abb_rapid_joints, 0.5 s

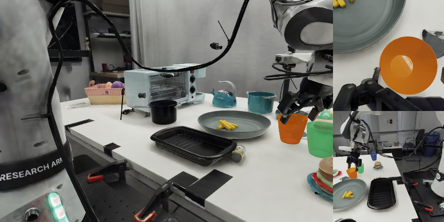R joints -22 32 -4 -105 41 134 69, 623 -222 69, 24 35 -91, 83 -56 1, 87. Camera -60 -392 279, 66 70 -26, 72 -69 -4
MoveAbsJ [-22.2,32.3,-4.3,-104.7,40.7,134.2,68.6], vmax, fine, tool0;
g_MoveTo 87.5;

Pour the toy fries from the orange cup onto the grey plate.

MoveAbsJ [-24.0,25.0,-6.7,-106.0,36.9,126.7,69.8], vmax, fine, tool0;
g_MoveTo 88.0;
